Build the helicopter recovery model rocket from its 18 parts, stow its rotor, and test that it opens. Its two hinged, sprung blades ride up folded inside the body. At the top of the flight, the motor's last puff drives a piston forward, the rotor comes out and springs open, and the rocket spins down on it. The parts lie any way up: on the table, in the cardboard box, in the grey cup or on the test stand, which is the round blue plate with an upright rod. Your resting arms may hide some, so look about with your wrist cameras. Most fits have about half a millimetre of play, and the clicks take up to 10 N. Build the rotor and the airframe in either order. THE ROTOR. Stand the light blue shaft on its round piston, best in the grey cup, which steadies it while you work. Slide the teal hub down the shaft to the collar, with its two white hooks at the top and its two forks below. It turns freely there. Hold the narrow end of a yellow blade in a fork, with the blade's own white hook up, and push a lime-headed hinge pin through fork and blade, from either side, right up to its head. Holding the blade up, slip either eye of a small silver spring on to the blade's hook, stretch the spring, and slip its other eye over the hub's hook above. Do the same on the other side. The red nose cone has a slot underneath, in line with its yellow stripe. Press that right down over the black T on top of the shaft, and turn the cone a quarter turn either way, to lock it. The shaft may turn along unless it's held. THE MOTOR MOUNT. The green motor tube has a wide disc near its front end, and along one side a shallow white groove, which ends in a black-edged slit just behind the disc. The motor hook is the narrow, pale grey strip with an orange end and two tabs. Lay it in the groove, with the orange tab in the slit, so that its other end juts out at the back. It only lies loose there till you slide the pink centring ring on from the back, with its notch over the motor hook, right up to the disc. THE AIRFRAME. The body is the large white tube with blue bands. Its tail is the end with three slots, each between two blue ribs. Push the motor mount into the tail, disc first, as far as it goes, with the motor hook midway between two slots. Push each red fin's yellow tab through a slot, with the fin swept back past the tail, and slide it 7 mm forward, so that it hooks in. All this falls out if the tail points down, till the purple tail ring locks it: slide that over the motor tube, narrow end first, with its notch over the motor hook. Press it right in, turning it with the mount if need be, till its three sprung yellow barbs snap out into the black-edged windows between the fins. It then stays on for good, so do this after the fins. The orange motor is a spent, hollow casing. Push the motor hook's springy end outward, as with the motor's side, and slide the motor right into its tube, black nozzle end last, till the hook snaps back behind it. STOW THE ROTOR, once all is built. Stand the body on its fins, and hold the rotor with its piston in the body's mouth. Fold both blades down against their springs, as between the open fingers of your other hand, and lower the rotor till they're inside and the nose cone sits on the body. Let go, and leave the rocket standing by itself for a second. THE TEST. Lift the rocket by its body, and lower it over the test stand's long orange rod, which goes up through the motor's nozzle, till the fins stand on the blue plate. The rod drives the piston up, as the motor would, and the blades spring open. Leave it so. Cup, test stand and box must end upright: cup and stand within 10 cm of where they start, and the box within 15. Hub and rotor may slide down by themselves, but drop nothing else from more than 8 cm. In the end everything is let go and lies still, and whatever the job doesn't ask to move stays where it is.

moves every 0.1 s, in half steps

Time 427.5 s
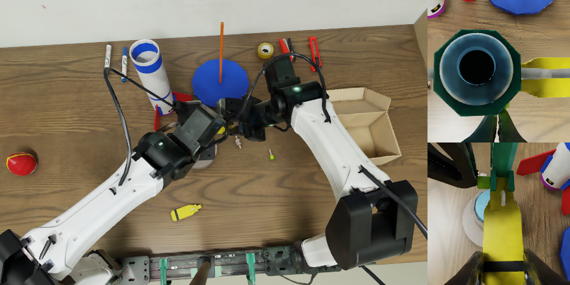C570 R503660320428569506496487599029 L488662313512586550599486501000

L500496502
L500496502
L500496502
L500496502
L500496502
L500496502
L497500484500500502500
L494504470
L488506461
L488484461
R502500506 L494462464500500498500
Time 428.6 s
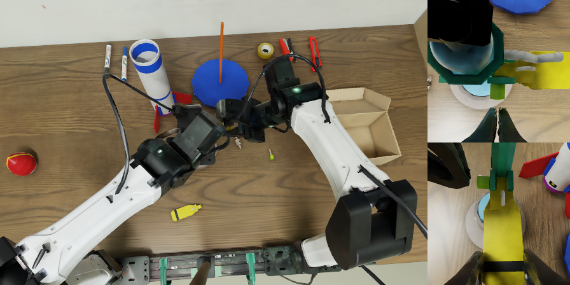C570 R503661320426568505495488599029 L488661310511585551599487501000

R502500506 L495466474
R502500506 L499466486498502496500
R504498506 L497478490
R504500506 L497486490
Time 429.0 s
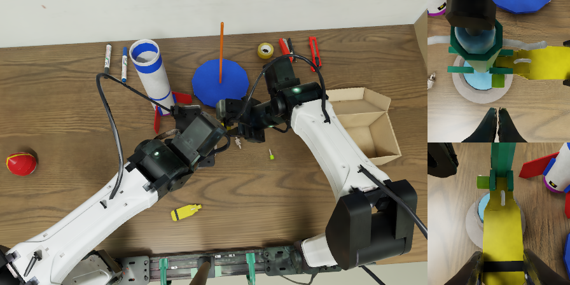C570 R503661320426568505495488599029 L488657308511585552599486501000

R502498506 L499490488
R502498506 L499490488
R502498506 L499492488
R502498506 L503490490
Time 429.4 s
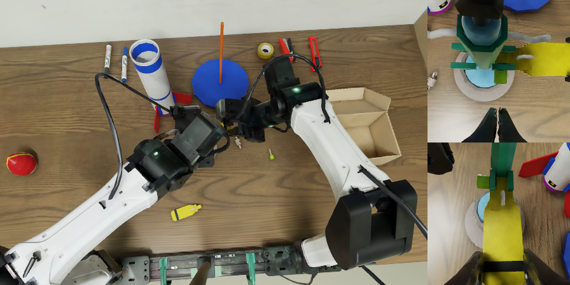C570 R503661320427568505495488599029 L487657308511586551599487501000

R502500504 L502492492
L502494496
hold
hold
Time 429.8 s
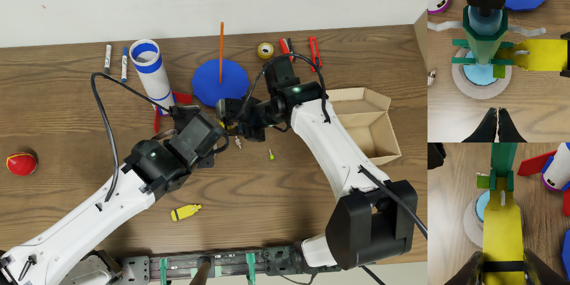C570 R503661320428569506495487599029 L487656307512586550599485501000

hold
hold
hold
L486512509494506506525
L471524517487512511525
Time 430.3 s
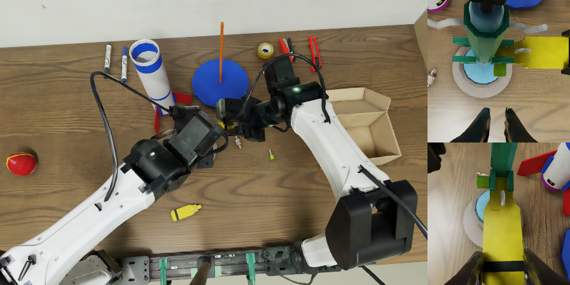C570 R503661320428569506495487599029 L486656307512586549599486500016

L449522527483522519529
L434520531479530525515
L453518524483528519507
L453516522483534517500
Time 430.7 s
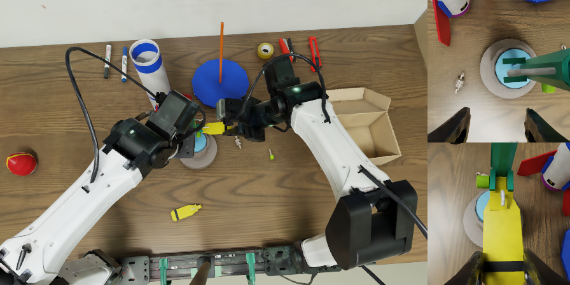C570 R503661320428569506495487599029 L476656311508591540600495492038

L443516517479540517500
L447516517481534515500
L447522517479538513500
L441530513475542511500
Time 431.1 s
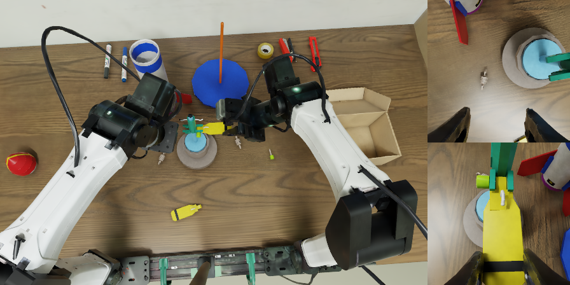C570 R503661320428569506495487599029 L465656314506595530597501478038

L453530512478536509500
L472556505478530507500
L488578499474522507500
L484600493467516510500
